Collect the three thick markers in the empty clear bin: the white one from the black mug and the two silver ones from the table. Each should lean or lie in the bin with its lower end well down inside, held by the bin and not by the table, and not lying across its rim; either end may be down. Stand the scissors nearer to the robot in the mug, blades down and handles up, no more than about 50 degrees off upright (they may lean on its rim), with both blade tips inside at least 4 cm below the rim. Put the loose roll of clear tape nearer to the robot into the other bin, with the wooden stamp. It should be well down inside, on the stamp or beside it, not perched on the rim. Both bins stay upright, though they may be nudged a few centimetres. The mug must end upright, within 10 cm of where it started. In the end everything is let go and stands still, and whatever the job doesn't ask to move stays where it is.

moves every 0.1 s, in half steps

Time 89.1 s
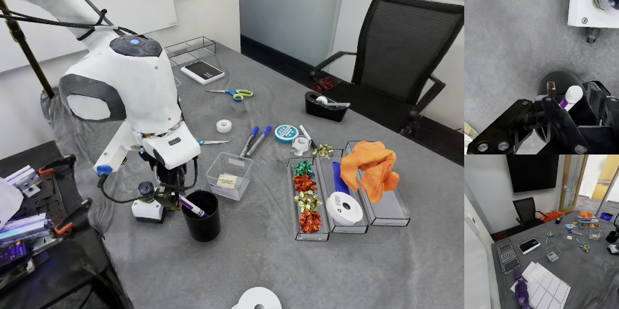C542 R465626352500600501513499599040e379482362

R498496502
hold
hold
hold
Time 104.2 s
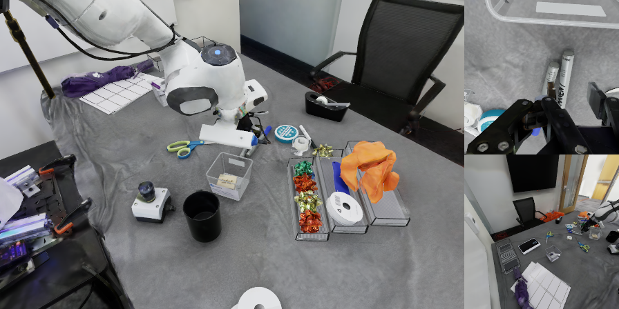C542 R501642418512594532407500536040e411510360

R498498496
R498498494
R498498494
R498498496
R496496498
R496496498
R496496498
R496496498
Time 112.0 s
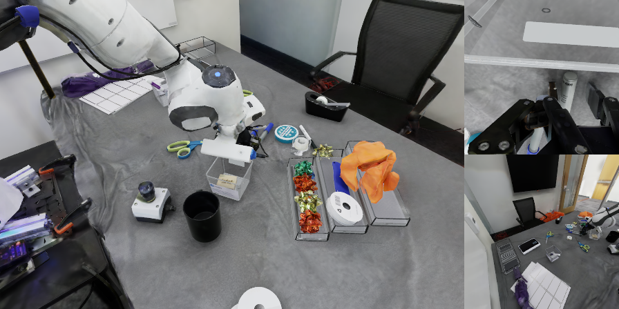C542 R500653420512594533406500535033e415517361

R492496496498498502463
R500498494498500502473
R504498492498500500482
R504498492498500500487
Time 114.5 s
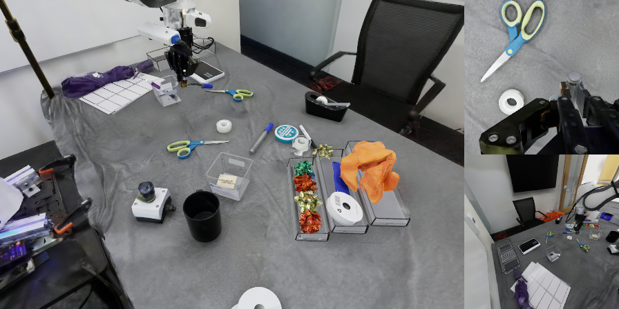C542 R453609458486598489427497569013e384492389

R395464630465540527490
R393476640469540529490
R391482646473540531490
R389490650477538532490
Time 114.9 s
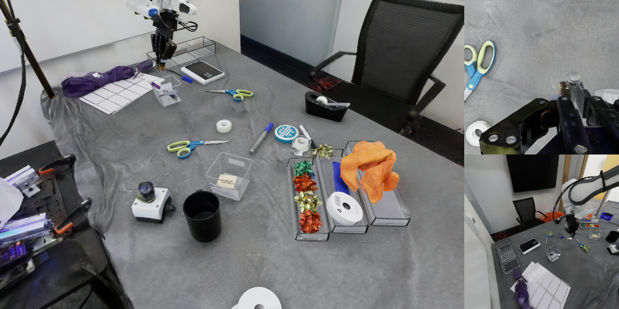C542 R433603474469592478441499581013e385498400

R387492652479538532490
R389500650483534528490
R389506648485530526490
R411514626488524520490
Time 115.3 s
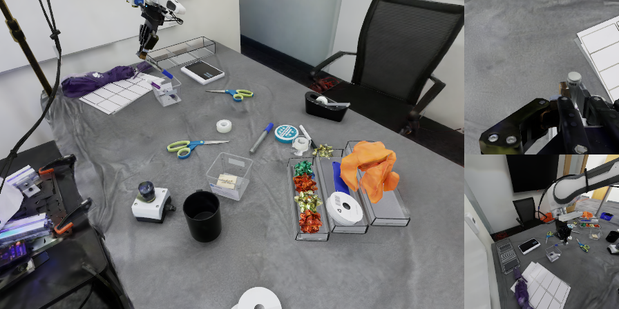C542 R414601493453585476454499589013e387510411

R430518604490520516490
R464518571494514510490
R489512546498512506490
R503506528500510502490
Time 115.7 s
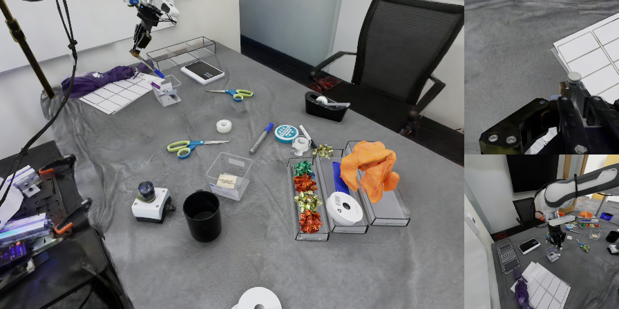C542 R407603502448582475457500590013e387518418

R506502520500508502490
R504500516498508502490
R502502514498506502490
R500504514
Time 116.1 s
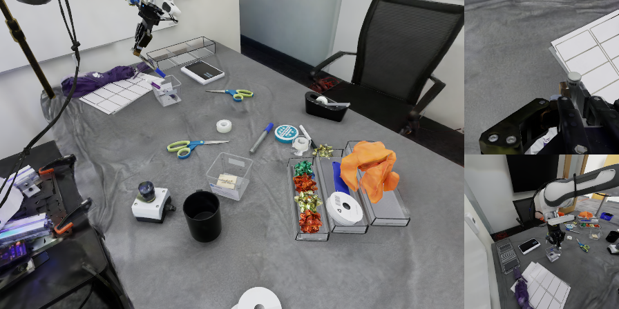C542 R407602503447581476459500591013e388520418

R500506510
R500504506
hold
hold
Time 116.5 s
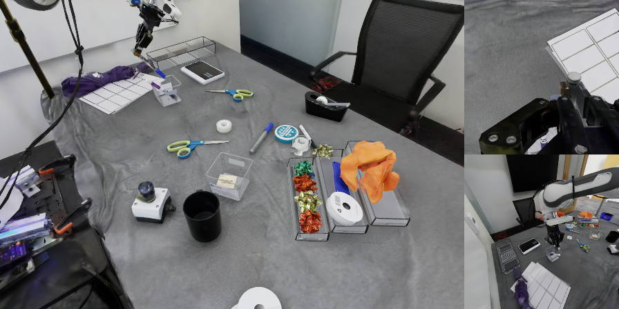C542 R407603505446581477460500592013e388522419

R500496498
R500498496
hold
R500500496
R500500496
R500500496
R500500496
R500500496
R500500496
R500500496
R500500496
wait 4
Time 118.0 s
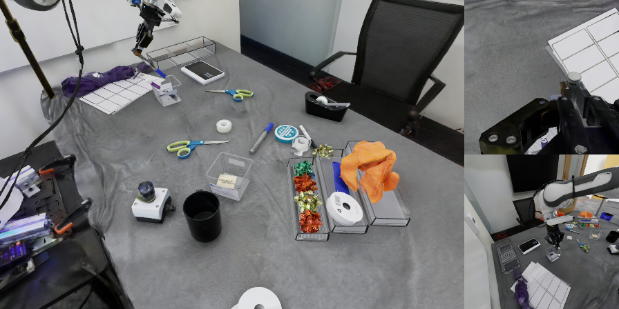C542 R408603505446581477460500592013e388523419

R500522498
R502544500
R508576504
R516604512
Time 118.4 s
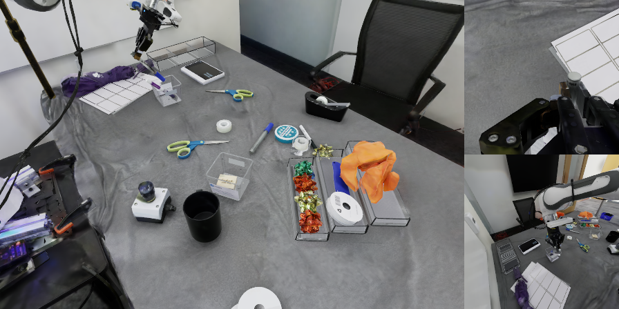C542 R407607503446580475460502591013e389524419

R520608518
R520600520506502498490
R520580522506500498490
R519560524506500496490
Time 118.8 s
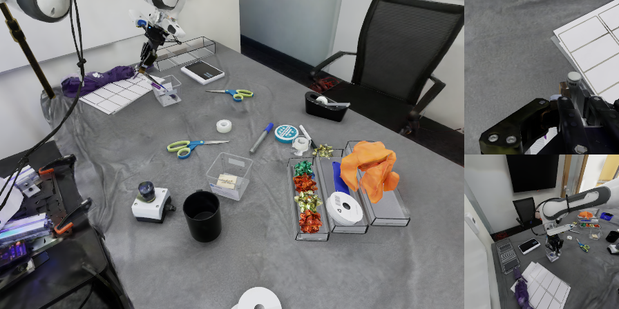C542 R408620502445580474460502592013e390529421

R519538524508500496490
R517526526508500496490
R517518526508500496517
R515516524506500496517
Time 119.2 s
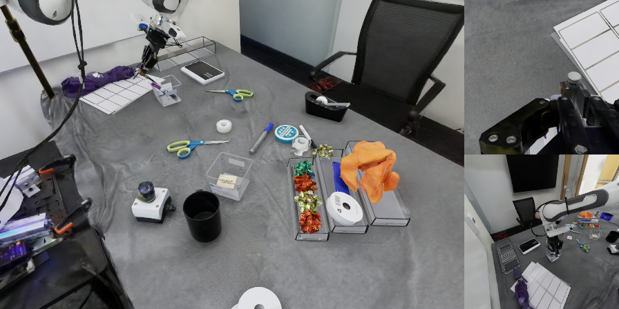C542 R408622503445580475460502592018e390530421

R515516524506500496517
R516518522506500496508
R512518520506500498500
R508514516
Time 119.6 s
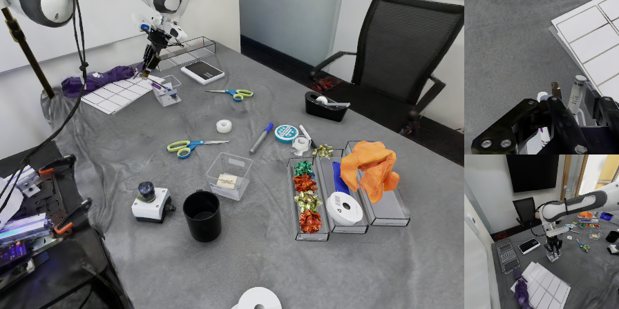C542 R410623505446581476460501592031e390532422

R504508510
R502502506
hold
R498496500
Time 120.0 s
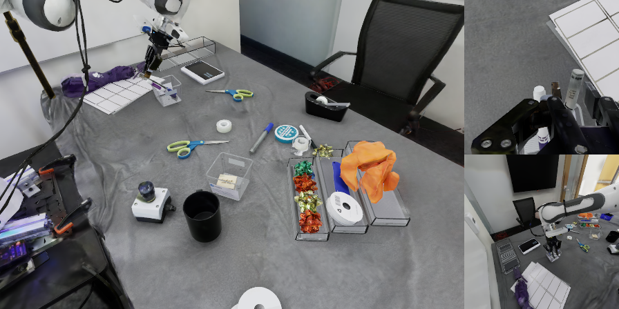C542 R410625506447582477460500592031e390534423

R496494498
R496496498
R496496496
R496496496
R496496496
R496496496
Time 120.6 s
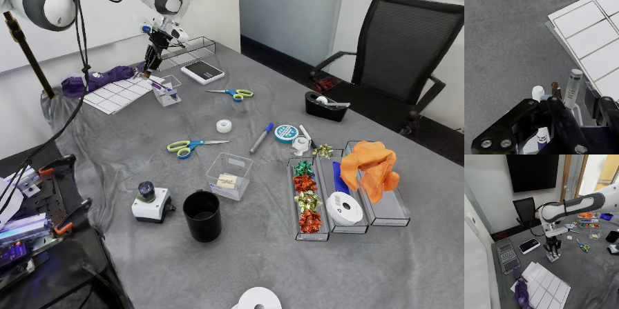C542 R410624506446581478460499592031e390534423

R498498496
R498498494
R498498494
R498498496
R498498496
R498498496
R498498496
R498498496
R498498496
R498496496
R498496496
R498496496
R500496498
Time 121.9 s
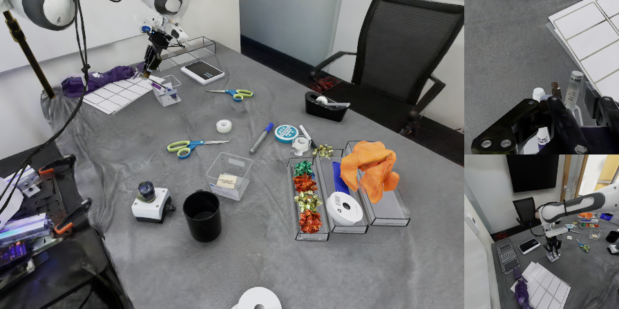C542 R410624506446581477460500592031e390533422

hold
hold
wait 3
R514486488500498498500
R526470479
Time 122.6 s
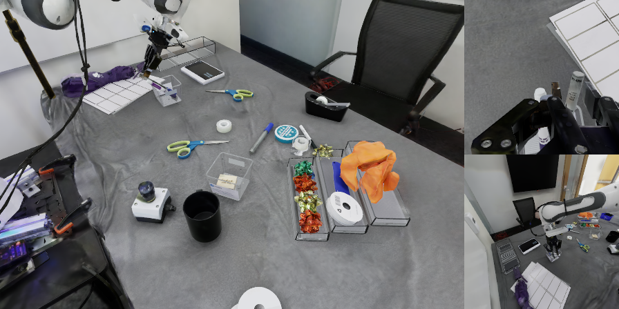C542 R410623505446581477460500592031e391532422

R567468445504492490500
R600472416508488482500
R626484391513480474507
R639496381517476466507
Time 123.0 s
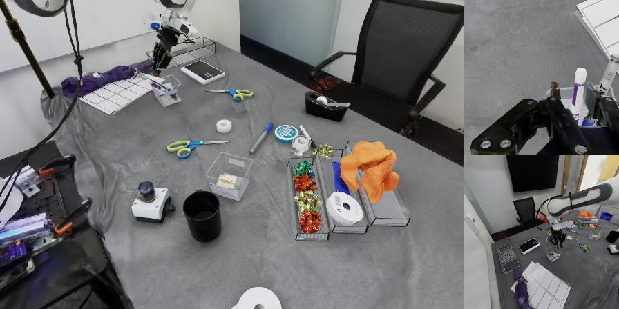C542 R425619494453586478455499590035e392524416

R637508377521472462508
R631514379523470459500
R625518379525466457500
R623518381527464457500
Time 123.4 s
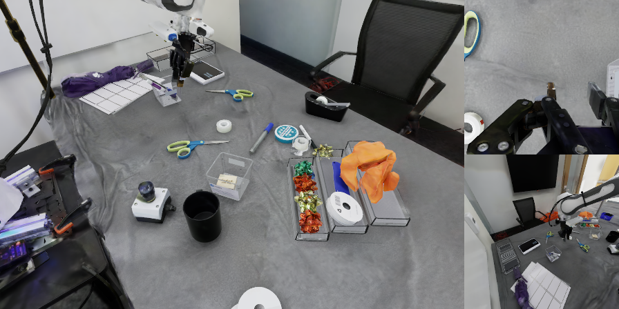C542 R448622476472595483444498583040e393510405

R621518383529462457500
R621518387533460457500
R622518391535460457500
R622518393537460459500
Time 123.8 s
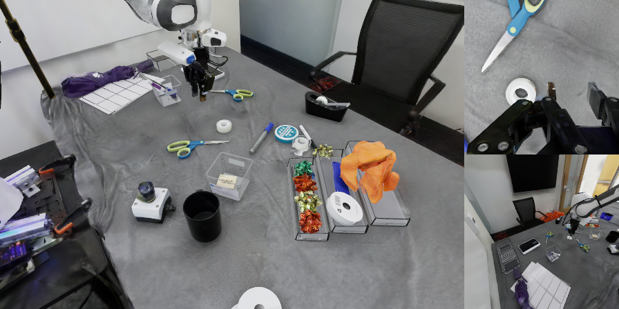C542 R469626457493600497431498573040e393501393

R624518397537460461500
R624518403537462463500
R624522413537464467500
R628524421537466471500
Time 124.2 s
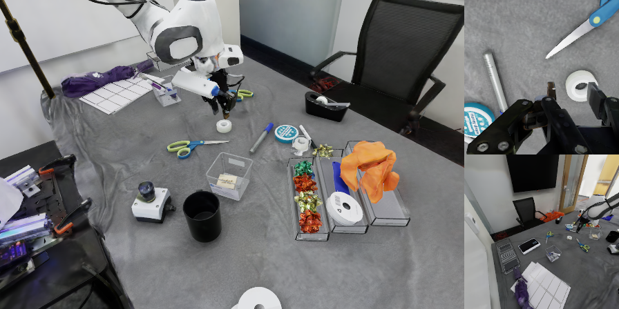C542 R487629437509599513420499560040e398499381

R630534431535470475500
R633546439535472477500
R615554467528478481500
R598558492524484485500
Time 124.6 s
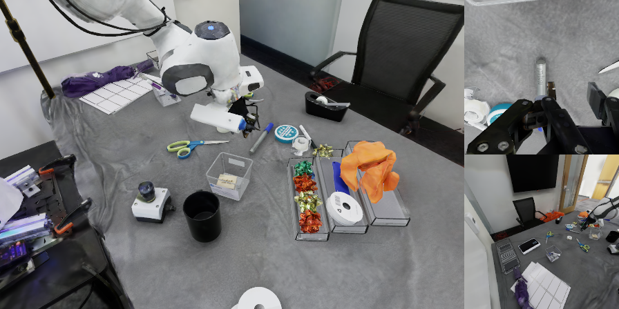C542 R501636421513595527413498550040e406504367

R574542522518490486500
R555522541514494488500
R545504547510496490500
R539494545508498490500
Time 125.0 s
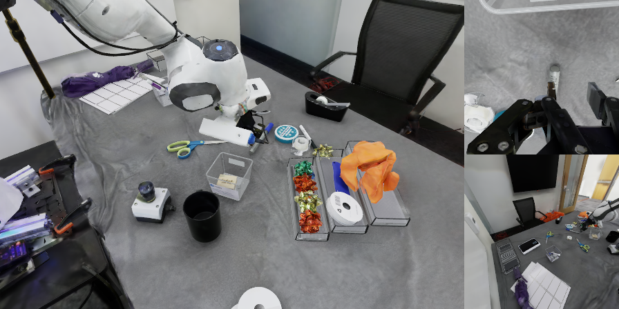C542 R504641420514594531412498547040e411510364

R537490539508498492500
R535492533506498492500
R531496527506498494500
R522502516504500496500
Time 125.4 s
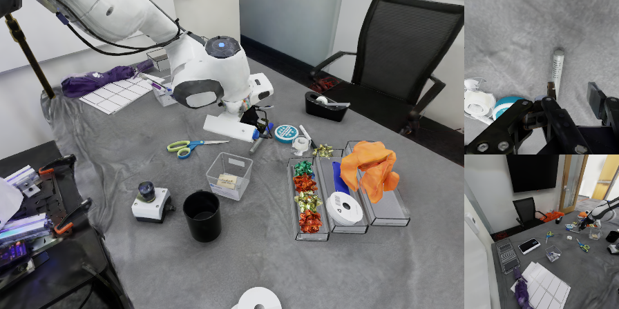C542 R508639424516593533411499546040e411511364

R514504508
R506504502
hold
hold
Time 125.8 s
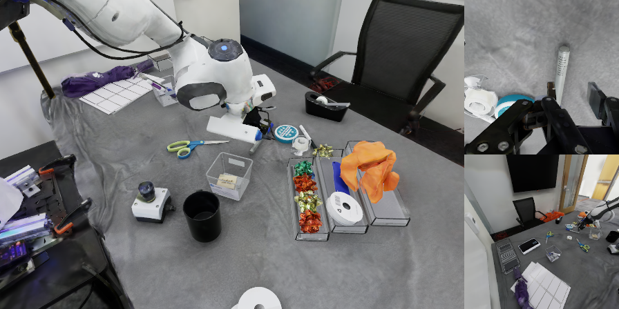C542 R509640425517592534412499547040e413513364

R496496500
R496496498
R496496498
R496496498
R496498498
R496498498
R496498498
R496498498
R496498498
R496498498
R496498498
R496498498
R494498498
R494500498
R494500498
R496500498
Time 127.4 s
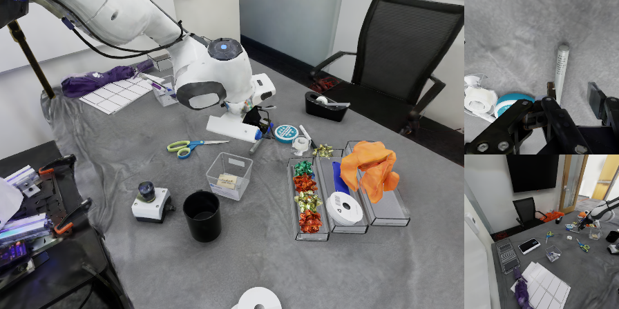C542 R509640425517592534411499547040e412513364

hold
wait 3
R502530498
R506558498500504500500
R508572500
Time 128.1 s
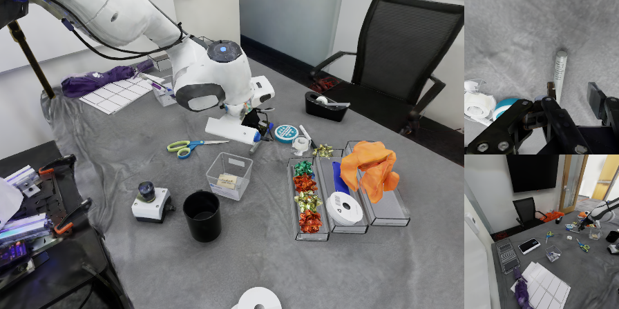C542 R508642424516593533412499547040e413514364

R512578504
R516564510
R522550512
R526536513
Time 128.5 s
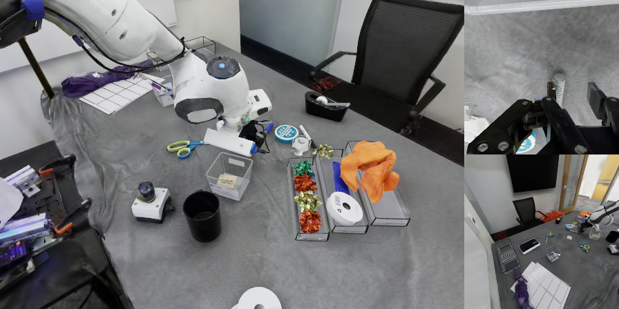C542 R506650423516593533412497548040e415518364

R528530513
R528524513
R526522513
R526518513
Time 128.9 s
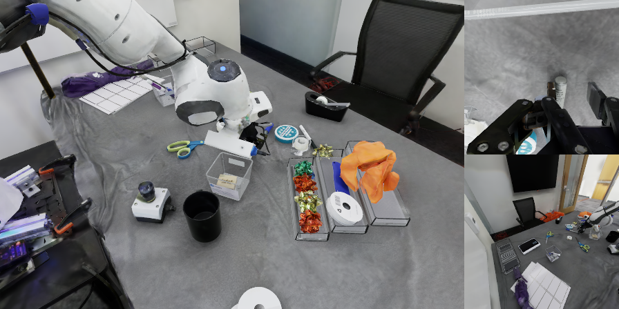C542 R507651423516593533413497549040e416519365

R524518511
R524516511
R524516511
R522516510
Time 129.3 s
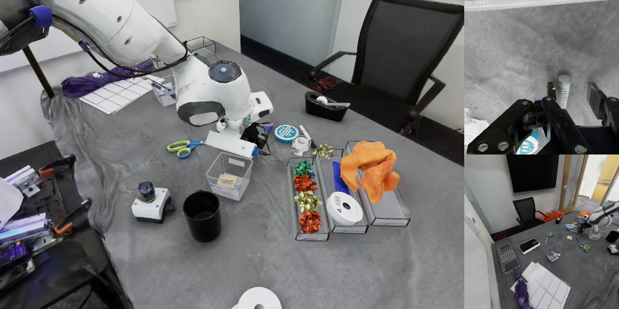C542 R508652424517593534413498549040e416520365

R516514506
R510508502
R504502500
R500500500
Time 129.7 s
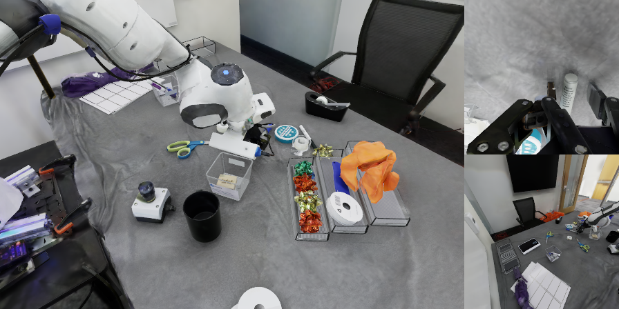C542 R510654425518592534412499548040e417522366

R500500500
hold
hold
R496500498
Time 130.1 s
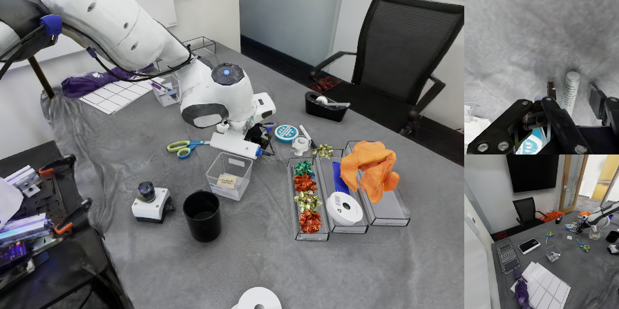C542 R511654425518592534412500548040e417523366

R494500498
R494500498
R494500498500500502461
R494500498500500502461
R494500496500500502463
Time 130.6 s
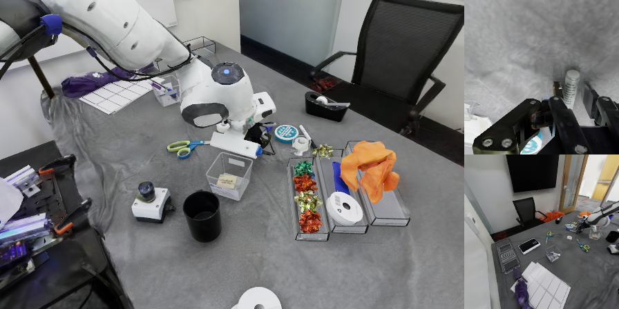C542 R511653426518592534412500548023e417523366

R494502496500500502473
R494502494500500502482
R494502494500500502487
R494502494500500502487
R494502494500500502487
R494502494
R494502494
R494502494
R494502494
R494482496
R492462496
R480432504496502504490
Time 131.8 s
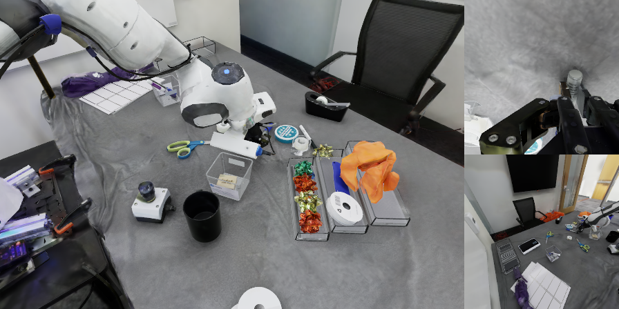C542 R511653425518592534412500548014e417521366

R468404515494504504490
R445366535486506508490
R425342548480510512490
R401340564472514515490
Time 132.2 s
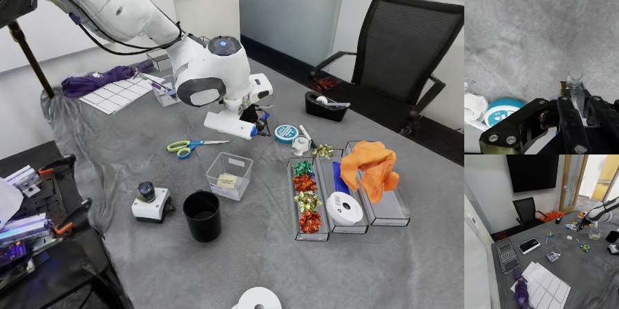C542 R506640430514595528413498550014e410512371

R382344573468516517490
R366366579466518519490
R360384581466520521490
R358404581464520521490
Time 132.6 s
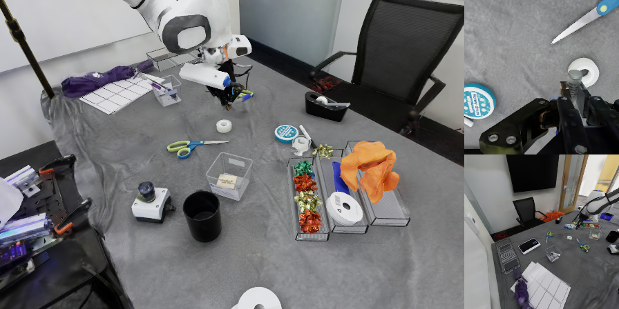C542 R487622443504599511417498556014e397498382

R360416581463520523490
R362426585463520523490
R370428593463522525490
R374434599463522525490
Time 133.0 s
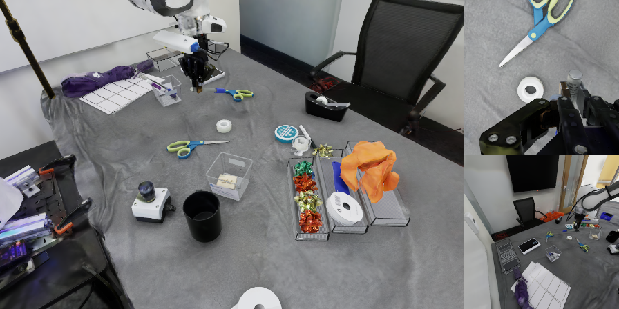C542 R464613454490599492423498564014e389495390

R376436605465520525490
R379446611467518525490
R379456617469518527490
R375466623473518527490
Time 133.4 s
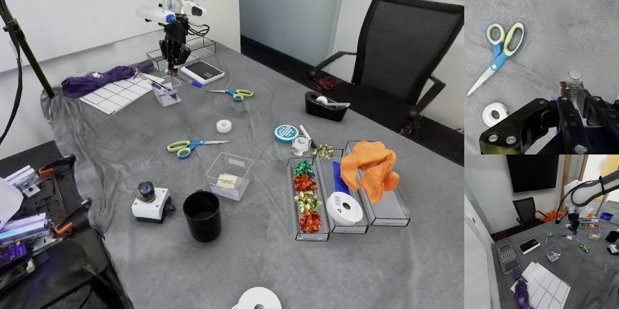C542 R444605466476594474429501570014e386499399

R371472629477518528490
R371480631481518526490
R371486629483516526490
R393494612490514520490
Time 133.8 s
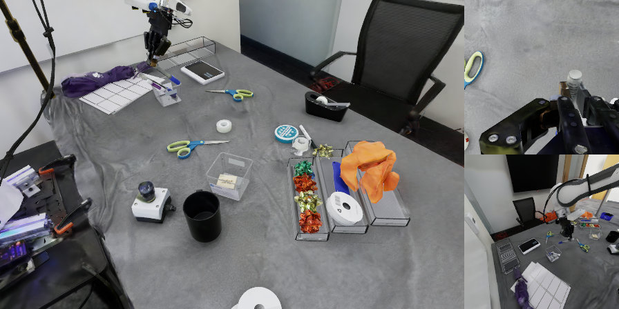C542 R425603481464587466434502575014e387507409

R414498594494510516490
R448496567498508512490
R471490545500506508490
R485486534502506506490
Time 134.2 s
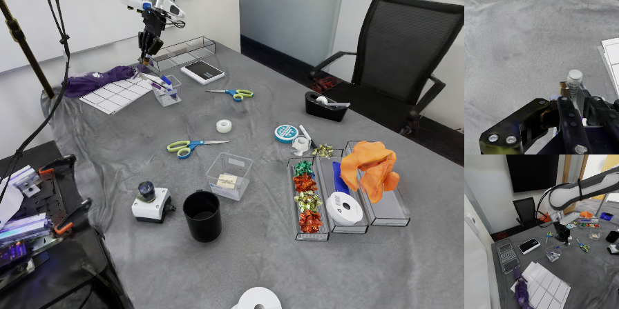C542 R418605487460584463435502576014e387514415

R487482528504506506490
R485482528504504504490
R483482526504504504490
R486486522
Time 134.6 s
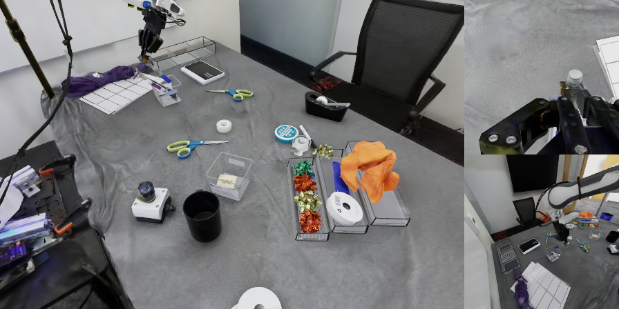C542 R417603489458584465436501577014e387515415

R490492516
R494498508
R498502502
hold
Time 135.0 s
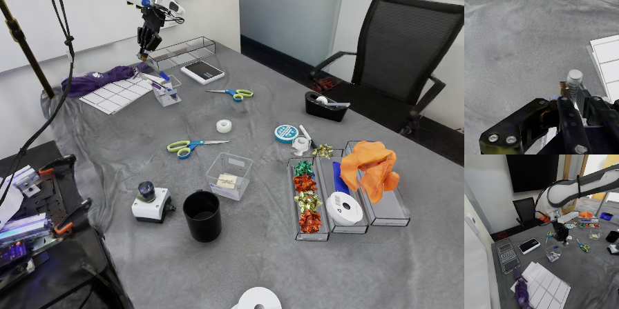C542 R416603491457584466437500577014e387516416

hold
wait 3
R502522500
R506544502
R510578504
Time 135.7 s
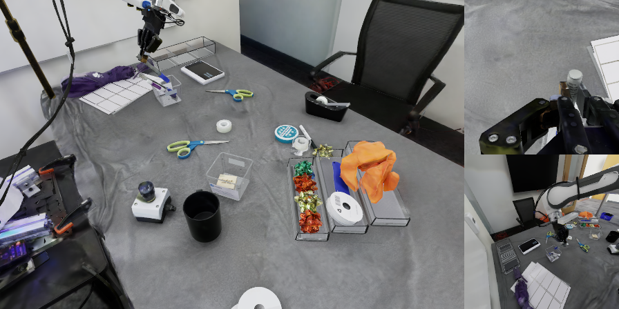C542 R416605491457583465437500577014e388517416

R516604508
R520606512
R522594512
R522572512504498496490
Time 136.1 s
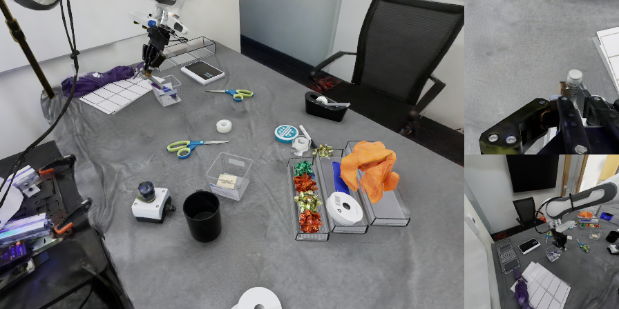C542 R416619491455582465438500579014e390523419

R522552512504496494490
R520532510504496494490
R520518508504494494490
R518512508504494494517
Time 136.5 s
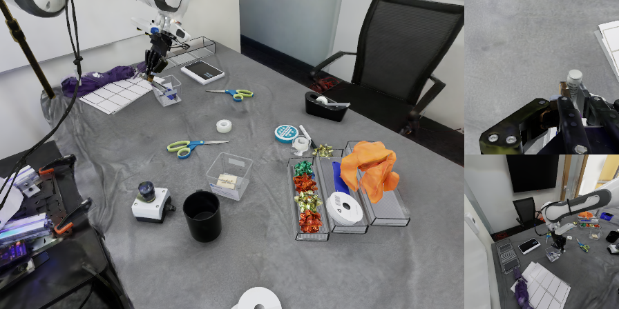C542 R417623492454582465439499579014e390526420

R518510506504494494517
R518510504504494494517
R516510502504494494509
R514510500504494494500
